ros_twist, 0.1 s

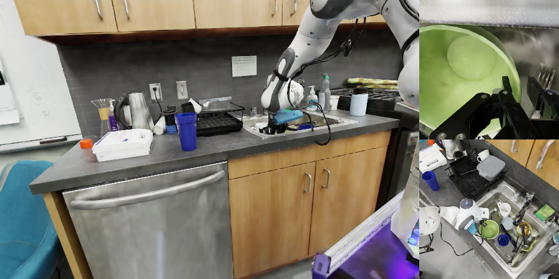R 631 -242 74, 12 -16 -98, 27 96 -12, 27. Camera -64 558 434, 82 -47 -31, -52 -85 -8

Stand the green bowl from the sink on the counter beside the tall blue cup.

twist: {linear: {x: -0.005, y: 0.000, z: 0.001}, angular: {x: -0.02, y: -0.04, z: 0.01}}
gripper: {position: 0.000}
